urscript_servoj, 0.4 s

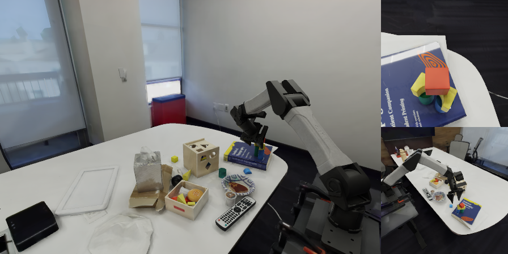R joints -34 146 114 -37 45 55, 388 -374 141, -19 -73 -66, -98 17 10, 66. Camera 42 539 602, 61 -71 -36, -76 -65 -2
servoj([-0.5891, 2.5568, 1.9813, -0.6391, 0.7886, 0.9628])
rq_move(26)

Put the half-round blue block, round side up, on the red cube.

servoj([-0.4994, 2.6745, 2.2199, -0.9849, 0.8043, 1.3981])
rq_move(93)
